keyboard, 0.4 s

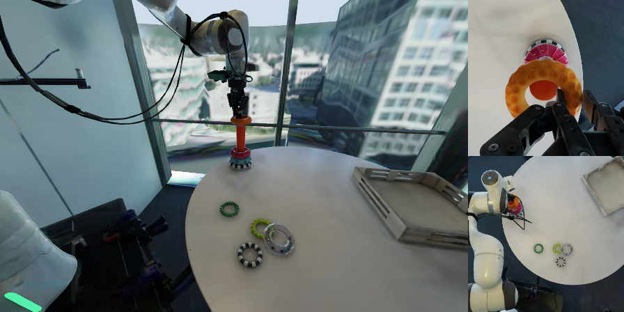R 13 194 734, 0 100 -1, -51 1 86, 25. Camera 424, 0 47 88, 100 1 0

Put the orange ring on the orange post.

> a1 f9 x25
